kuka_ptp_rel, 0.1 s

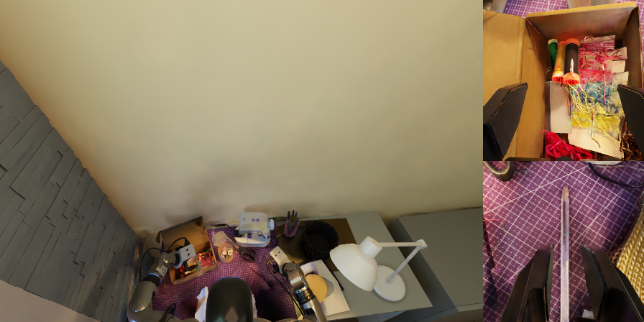R joints -23 -39 8 -15 18 63 29, 297 -170 43, 50 33 -80, 59 -81 4, 22. L joints -69 81 -79 15 -48 -1 -41, 326 197 88, 36 -54 -76, -92 -34 -19, 72. Camera -88 -34 1122, 69 0 -72, -3 -100 -3

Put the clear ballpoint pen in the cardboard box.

R: GRIP(21.4)
L: PTP_REL {A1 -0.24, A2 0.21, A3 0.07, A4 -0.13, A5 -0.06, A6 0.18, A7 -0.27}
L: GRIP(72.9)
